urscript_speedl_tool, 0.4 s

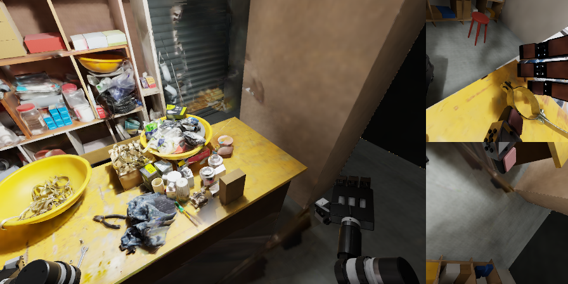R 458 671 418, -21 62 76, 97 6 22, 117, tips -37 85 167, 68 210 227, 66 238 202, 64 257 170. L -657 746 143, -52 74 43, 65 0 76, 43, tips -25 -98 157, -19 -154 167, -37 -160 132, -36 -179 105. Base. Camera 816, 0 62 78, 100 0 0

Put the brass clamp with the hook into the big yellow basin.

speedl(in_tool([0.000, 0.000, 0.000, 0.00, 0.00, 0.00]), a=5) # right
rq_move(0) # right
set_thumb([0.000, 0.000, 0.000]) # right
set_index([0.000, 0.000, 0.000]) # right
set_middle([0.000, 0.000, 0.000]) # right
set_ring([0.000, 0.000, 0.000]) # right
speedl(in_tool([0.017, 0.002, -0.017, 0.00, 0.00, 0.00]), a=5) # left
rq_move(167) # left
set_thumb([0.000, 0.000, 0.000]) # left
set_index([0.000, 0.000, 0.000]) # left
set_middle([0.000, 0.000, 0.000]) # left
set_ring([0.000, 0.000, 0.000]) # left
set_base([0.000, 0.000, 0.000])
